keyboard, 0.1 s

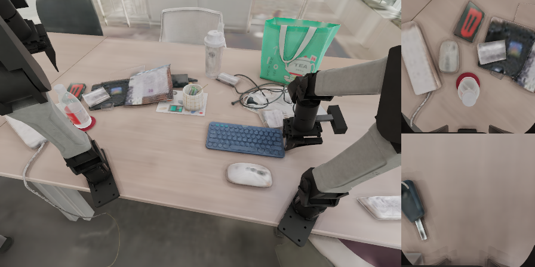R 302 527 399, 27 96 1, -15 5 -99, 54. L -443 293 474, -19 94 30, 84 0 54, 55. Camera 542, 0 77 64, 100 0 0

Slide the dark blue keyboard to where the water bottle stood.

R> a12 r1 w4 q1 L> x1
